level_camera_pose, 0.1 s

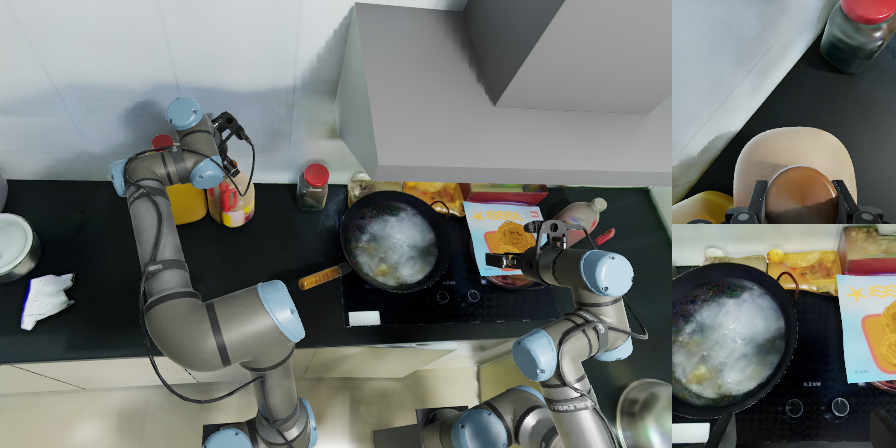R 535 865 406, -6 87 49, 100 2 8, 88. L -160 1024 709, 24 94 23, 69 0 -72, 45. Camera 1292, 13 87 47, 99 -14 0
R634716351494587549600502508088 L460756427524594523569500428045

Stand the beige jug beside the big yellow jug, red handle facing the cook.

L459758433527594521562500421005
